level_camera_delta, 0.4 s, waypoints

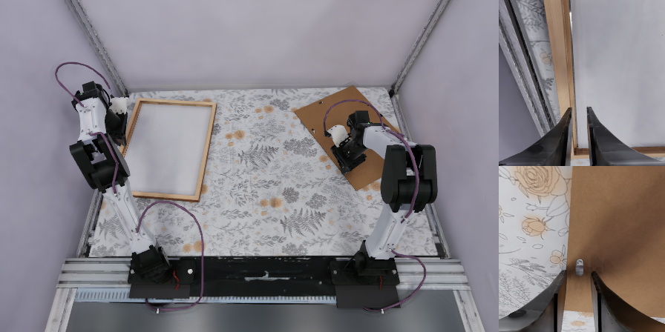R 327 941 512, -14 98 18, 82 1 57, 25. L -482 893 607, 2 97 23, 100 0 -9, 13. Camera 959, -2 87 49, 100 2 0

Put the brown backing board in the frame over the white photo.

R500502504502500500475 L500499501500500500500
